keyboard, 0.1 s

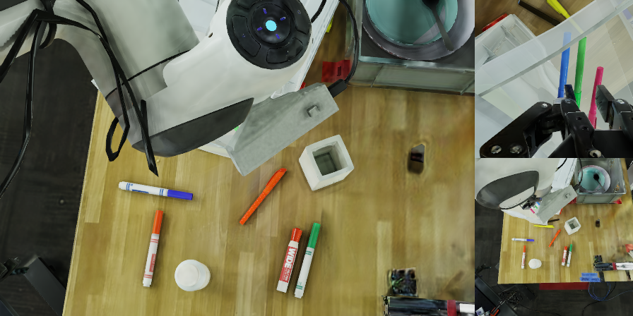R -24 678 258, -13 97 19, -82 0 -57, 24. Camera 955, 0 97 24, 100 0 0

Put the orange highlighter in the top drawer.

> d13 r17 s6 i1 e1
